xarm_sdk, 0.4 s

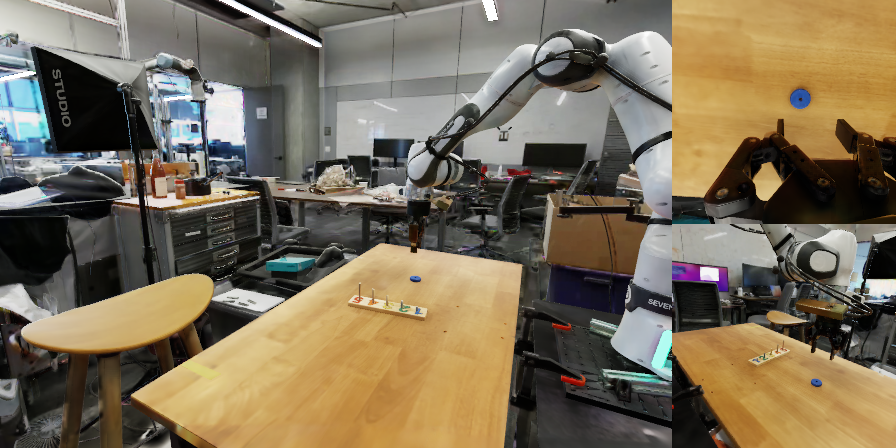R 570 -241 114, 1 0 -100, -13 99 0, 65. Camera 236 850 441, 50 -84 -22, -86 -51 1
arm.set_servo_cartesian([570.0, -241.0, 114.2, 179.8, 0.4, -172.6])
arm.set_gripper_position(627)

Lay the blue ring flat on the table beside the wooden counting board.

arm.set_servo_cartesian([565.0, -240.2, 122.6, 180.0, 0.0, -172.6])
arm.set_gripper_position(618)
